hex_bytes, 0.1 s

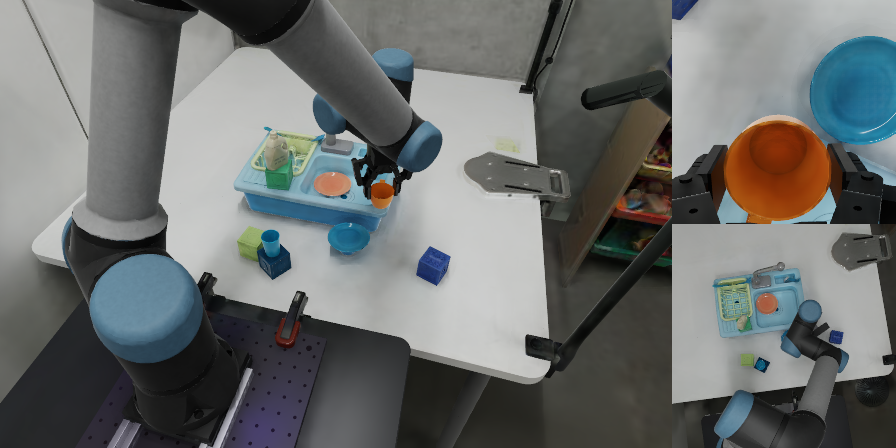R 99 628 731, 1 100 0, -98 1 -19, 52. Camera 792, 0 71 71, 100 0 0

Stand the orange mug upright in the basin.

6717AB8307F57F96DEDBC
